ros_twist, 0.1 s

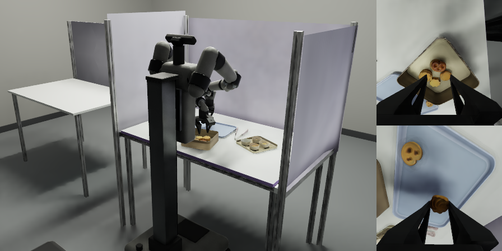R 475 120 71, 1 1 -100, 86 51 1, 38. L 219 -23 87, 0 0 -100, -89 45 0, 50. Base. Camera -1314 -1147 819, 73 59 -34, 63 -78 0

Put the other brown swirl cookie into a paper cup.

right_twist: {linear: {x: -0.002, y: -0.007, z: -0.001}, angular: {x: 0.00, y: 0.00, z: 0.00}}
right_gripper: {position: 0.036}
left_twist: {linear: {x: 0.000, y: 0.000, z: 0.000}, angular: {x: 0.00, y: 0.00, z: 0.00}}
left_gripper: {position: 0.052}
cmd_vel: {linear: {x: 0.000, y: 0.000}, angular: {z: 0.00}}
